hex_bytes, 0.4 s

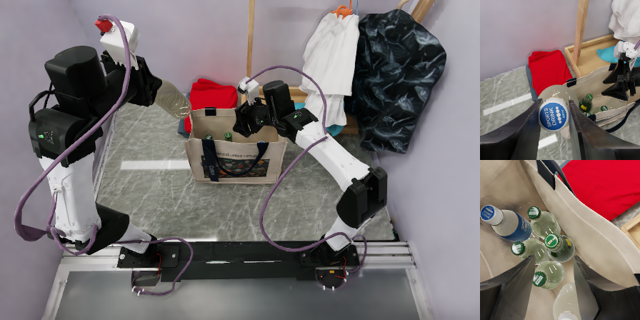R 9 695 548, -73 49 47, 59 11 80, 47. L -194 425 461, 34 22 92, 94 0 -35, 30. Camera 961, 1 86 51, 100 -1 0

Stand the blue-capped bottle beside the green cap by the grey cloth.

6D27A09FD9157436DF75B4C44A0A0B9CA570718FFF
